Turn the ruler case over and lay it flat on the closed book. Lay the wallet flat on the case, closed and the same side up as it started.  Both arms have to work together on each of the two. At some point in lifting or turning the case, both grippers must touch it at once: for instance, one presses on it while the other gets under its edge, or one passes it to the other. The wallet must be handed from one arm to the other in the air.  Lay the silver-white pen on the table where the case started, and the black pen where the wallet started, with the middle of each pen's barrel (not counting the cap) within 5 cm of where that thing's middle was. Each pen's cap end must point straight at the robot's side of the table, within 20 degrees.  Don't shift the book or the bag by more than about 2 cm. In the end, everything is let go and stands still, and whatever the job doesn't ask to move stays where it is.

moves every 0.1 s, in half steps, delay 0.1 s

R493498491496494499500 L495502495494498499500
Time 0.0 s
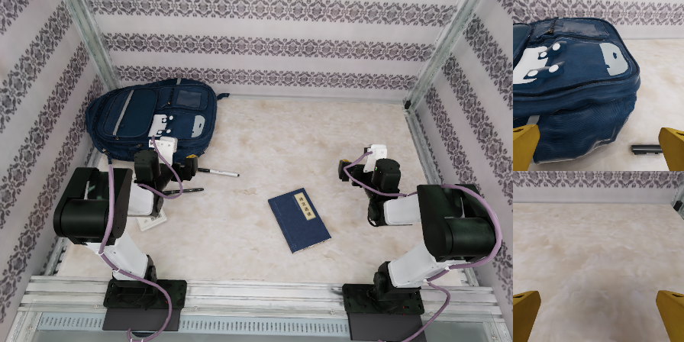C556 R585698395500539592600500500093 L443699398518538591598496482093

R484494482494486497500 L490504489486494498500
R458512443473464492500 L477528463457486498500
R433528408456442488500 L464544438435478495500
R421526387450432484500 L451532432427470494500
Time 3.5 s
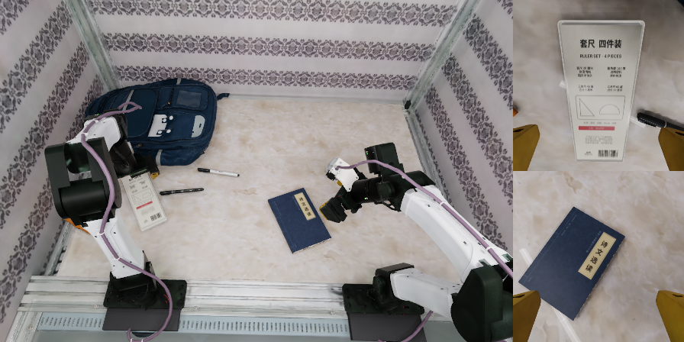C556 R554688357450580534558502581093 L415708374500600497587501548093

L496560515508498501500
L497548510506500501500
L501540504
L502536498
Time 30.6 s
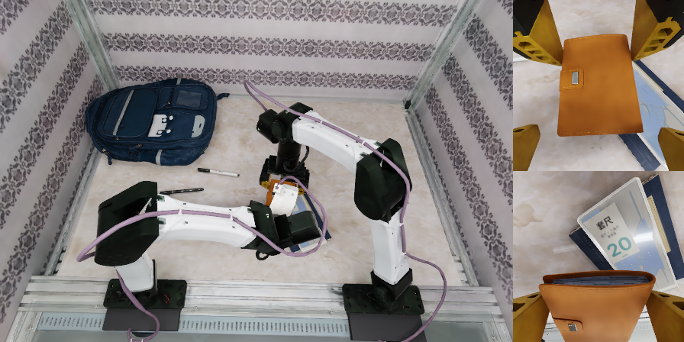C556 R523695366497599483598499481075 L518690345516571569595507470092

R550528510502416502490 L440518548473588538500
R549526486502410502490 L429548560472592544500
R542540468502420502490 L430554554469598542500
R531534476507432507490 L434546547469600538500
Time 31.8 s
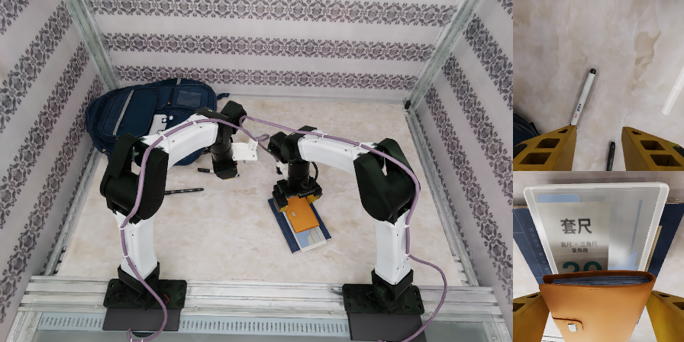C556 R534711362507598482594500534075 L481701388506598516515515402033

R500514498 L451526525466554519500
R500512500 L466520519475536511500
R500508500 L477512491478522505500
R500508500 L483508478480514503500
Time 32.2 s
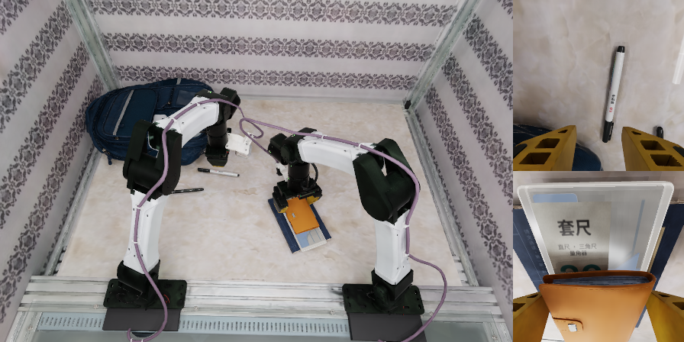C556 R535712361507598483594499534075 L475705399500600507491507401033

R500508500 L486508470482508502500
R500508498 L486508470482506500500
R500508498 L488510471484504500500
R500506498 L488510473484504500500
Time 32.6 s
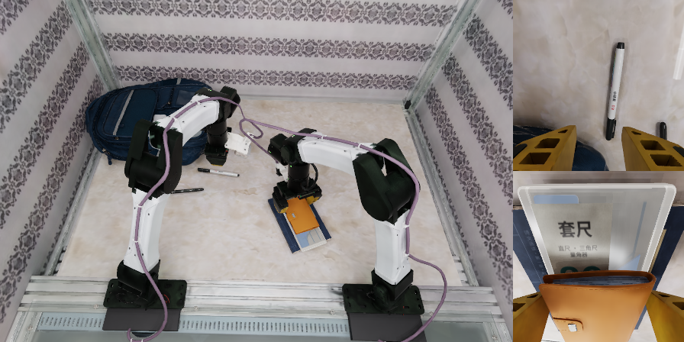C556 R535713361507598483593500535075 L475704399499600506488505401033

L491508477486502500500
L493508481490502499500
L500504488494500499500
L505500491
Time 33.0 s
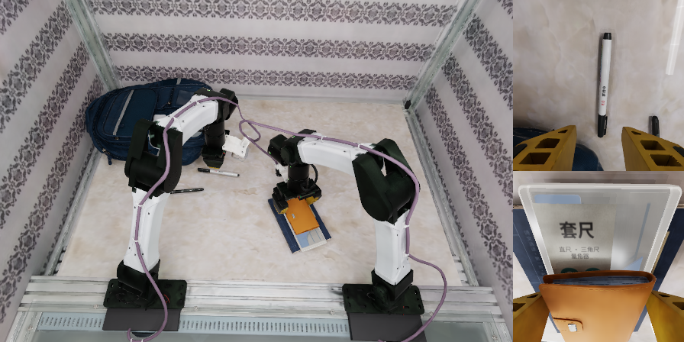C556 R534713361507598483593500537075 L473705397497600501487500401033

L505500493
L505500495
L504500497
hold
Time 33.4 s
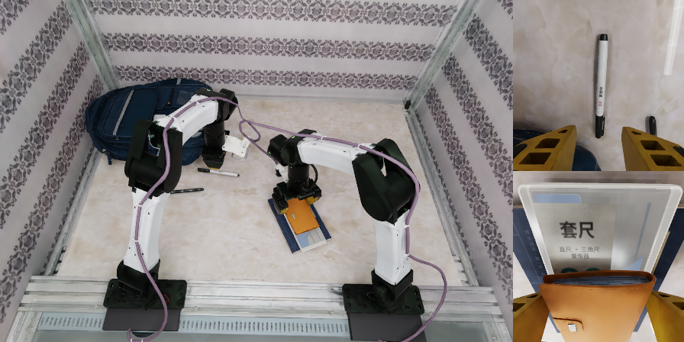C556 R534713361507598483593500537075 L473705397498600500487499401033

hold
hold
hold
R502500500498502500519 L508524499502502498500
R502500500498502500519 L514548500502504498500
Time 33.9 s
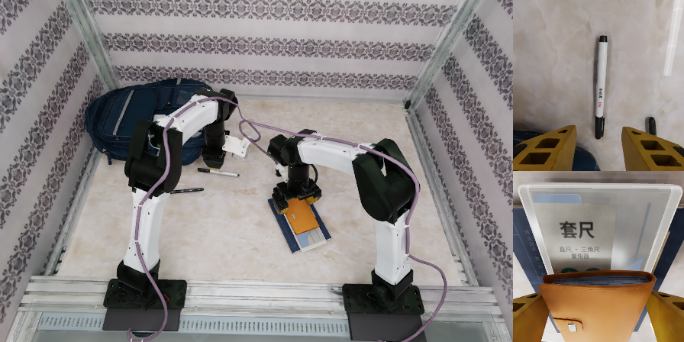C556 R534713361507598483593500537077 L473706396498600499487499401033

R502500500498502500515 L517570508506504497500
L523580521513504494500
R502480500 L523574519512504496500
R502460500 L518560516508504497500
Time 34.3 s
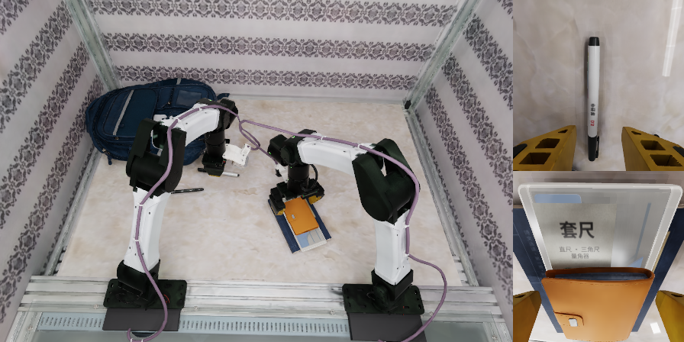C556 R534713361507598483593500537093 L473713395498600498486497401033

R515422488491500495500 L510534517506502497500
R521386479489500493500 L504518512504500499500
R530368486494500497500 L501512508
R539362489 L501510508
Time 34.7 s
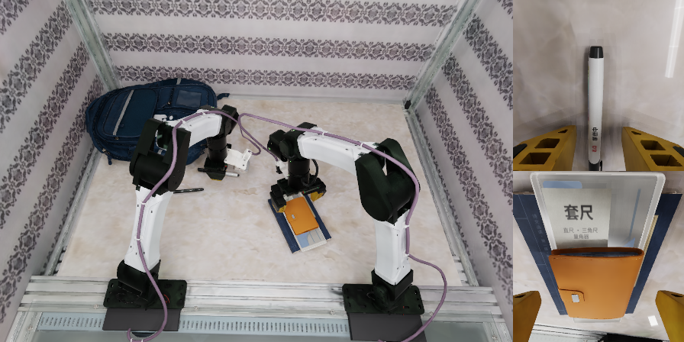C556 R535706360509597480593499537093 L474719395498600498485498401033

R532382500504500503500 L501512508
R523408509509502507500 L501512506
R517440504507500505500 L501510508
R512458502504500503500 L501512506
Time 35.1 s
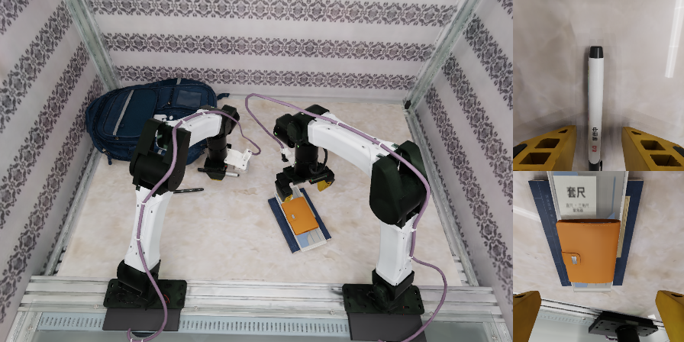C556 R538693361508598480593500537093 L474719395498600498485498401033

R509464505504500503500 L501510506
R507464507506500503500 L501508506
R507464507507502505500 L501504504
R507466507507502505500 L501504504
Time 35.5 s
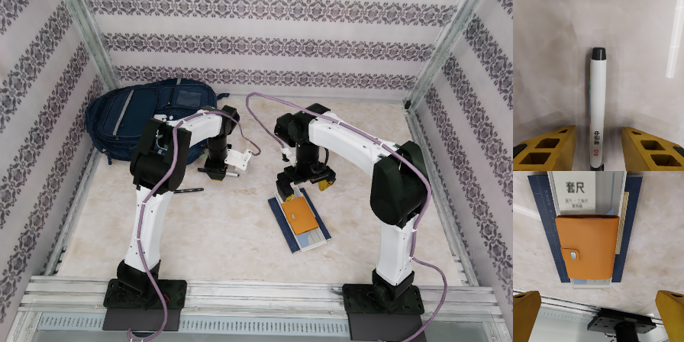C556 R538692360509598480593500537093 L474720395498600499485498401033

R507470505506502503500 L501504504
R504476503 L501504504
R502488500 L500504502
L498504502
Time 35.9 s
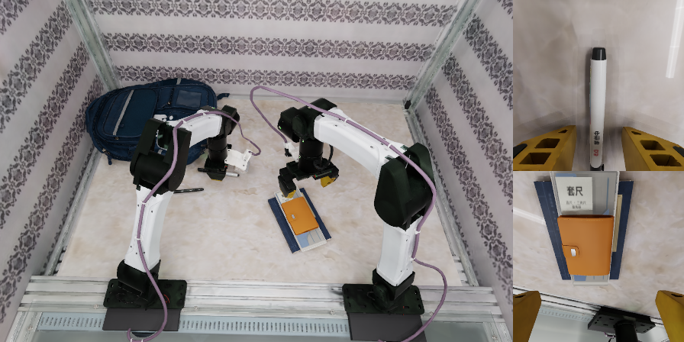C556 R539688361507598482593500536093 L474720395498600499485498401033

L498504500
L498504500
L498504500
L498504500
L498504500
hold
L498504500
hold
L498504500
L498504500500500500467
L498504500500500500467
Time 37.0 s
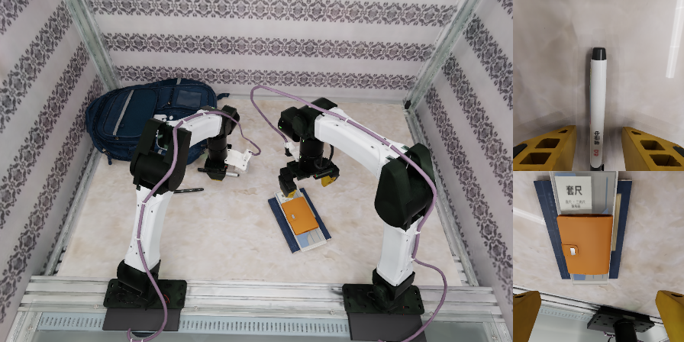C556 R539688361507598482593500537093 L474720396499600500485500401023

L497504494496500501488
L497504494496500501492
L499504494496500501492
L499504494496500501492
L499486494
L497470492
L480432483494478503492
L462392471494458503492
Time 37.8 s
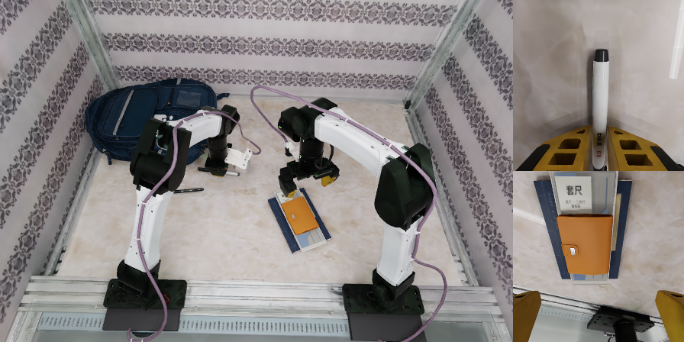C556 R539688361507598482593500537093 L474720396499600500486500401009

L437390466498432500492
L417390471508414497492
L403406464510406497492
L399432453506404497492
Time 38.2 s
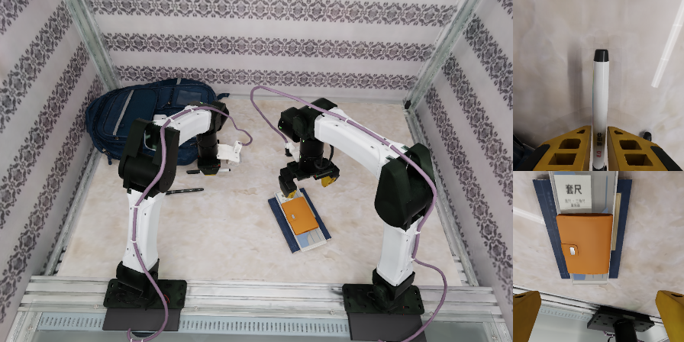C556 R539688361507598482593500537093 L465713392498600497515498401009

L405448454506406497492
L409452455508406499492
L412448463512406498492
L411448467514406500492
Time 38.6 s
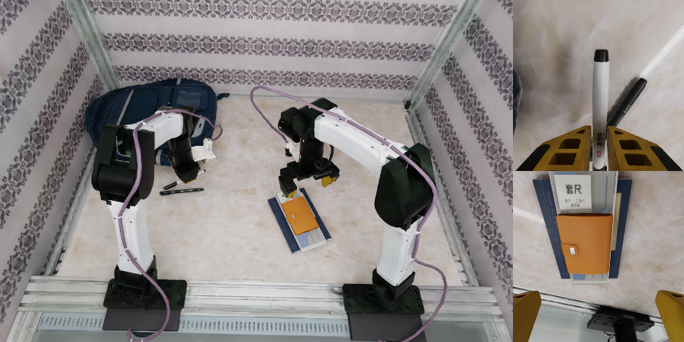C556 R539688361507598482593500537093 L448712383497600493558496419009

L409450468514406500492
L409452466512408500492
L409454468514408500492
L410456472514410502492
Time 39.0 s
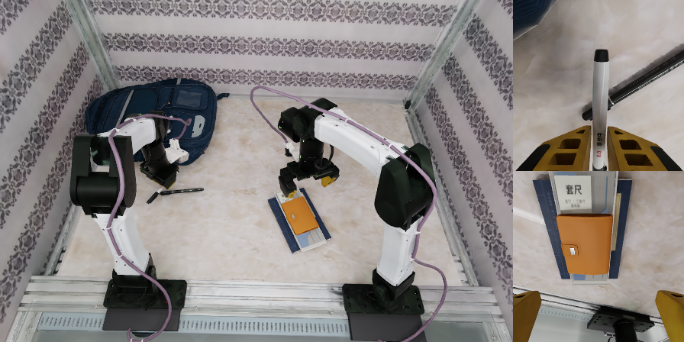C556 R539688361507598482593500537093 L432710375499600493589498454009

L416474479516420502492
L423494486518430502492
L451512494516454502492
L474520503514474502492
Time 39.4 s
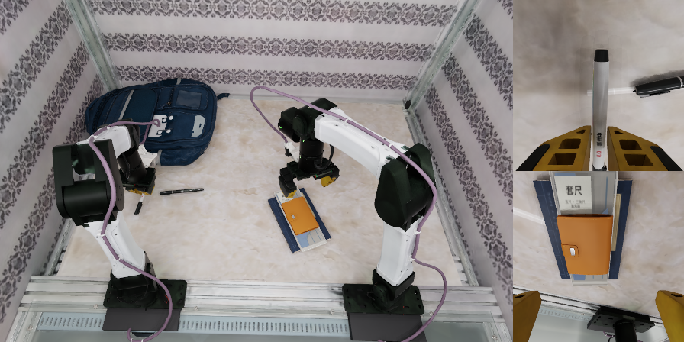C556 R539688361507598482593500537093 L419713369500600494600500492009

L492512513514490502492
L498512512510494501492
L499508510506496501492
L501506506504496499492
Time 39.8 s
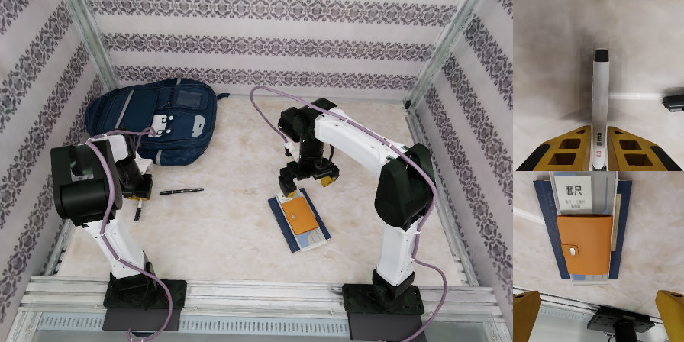C556 R539688361507598482593500537093 L417718368499600497600501498009

L501500504
L500498502
L502496500
L504496497
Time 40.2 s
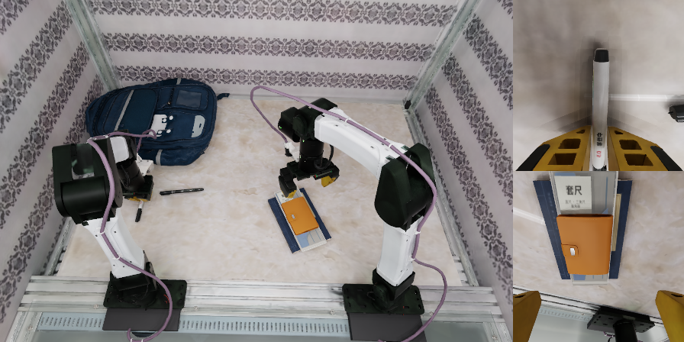C556 R539688361507598482593500537093 L417720369499600498600501498009

L503496496
L503496496
L503496496
L503496496
L503496496
L503496496
L503496496
L503496496
L503496496
L503496496
L503496496
L502498498500498500524
L500500500500500500524
L502500500500500498518
L512500498
L512480498
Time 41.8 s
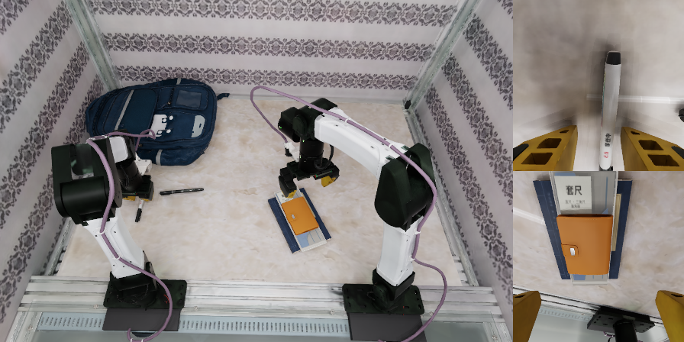C556 R539688361507598482593500537093 L415720369497600498600503499031

L514460498497502494500
L525424493495520493500
L539388487491538493500
L549392504497562494500
L556406515505578495500
L558434512505584495500
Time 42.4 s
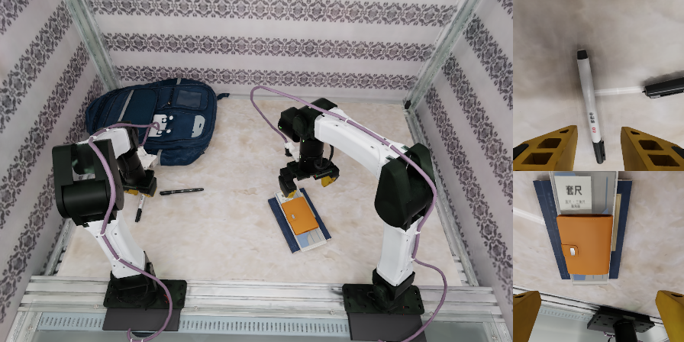C556 R539688361507598482593500537093 L418713370498600495599501486031

L556450511505586495500
L554454515505586495500
L555456519507586495500
L557454521505586495500
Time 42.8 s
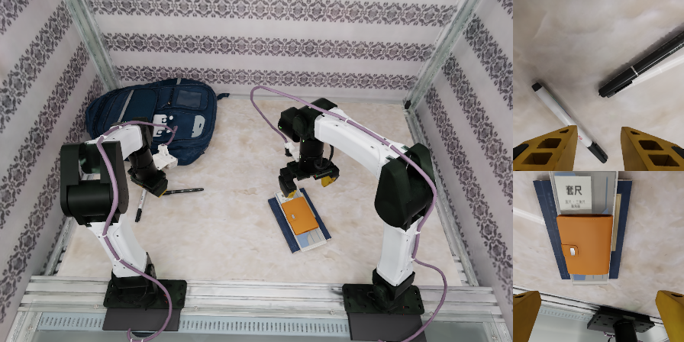C556 R539688361507598482593500537093 L427711372497600495582500443031

L559458518505586495500
L559460518503586496500
L558464514501586496500
L556466513499580496500
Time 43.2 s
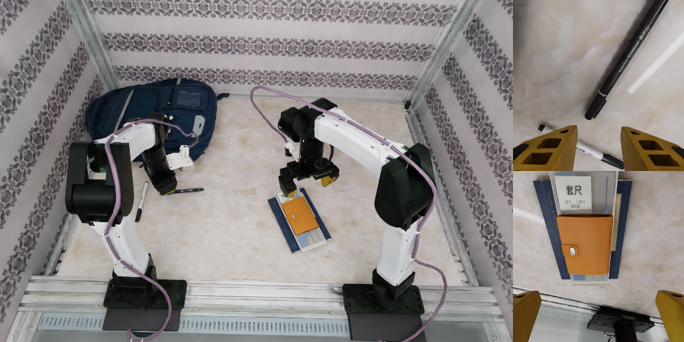C556 R539688361507598482593500537093 L436709375497600499552501415031

L554466511499574496500
L543466508497554496500
L533466506499538496500
L520468499499522496500
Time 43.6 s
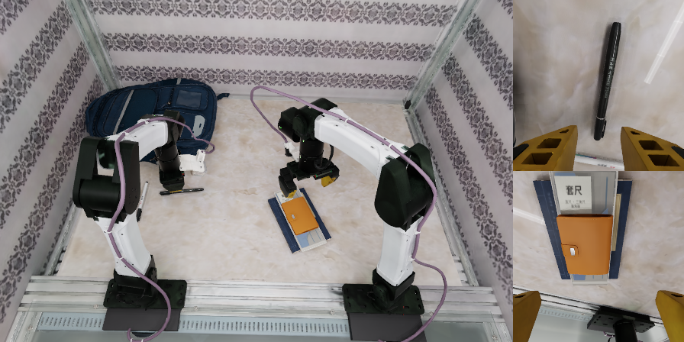C556 R539688361507598482593500537093 L443709378497600500522500402031

L514468496497514496500
L512468496497508496500
L509468495497506496500
L509468495499506496500
